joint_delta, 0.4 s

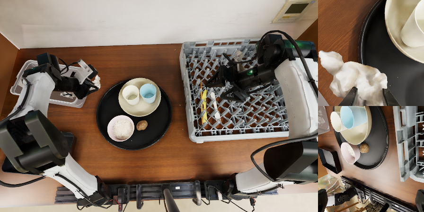R joints -8 102 101 -92 -41 4, 327 -179 266, 5 65 -75, -19 -73 -65, 91. L joints 19 116 91 -55 33 64, 429 298 133, 32 -48 -81, -76 -65 9, 24. Camera 69 27 794, 37 -1 -93, -4 -100 0

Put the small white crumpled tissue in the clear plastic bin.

R500500500500500500501 L549515606460474392499
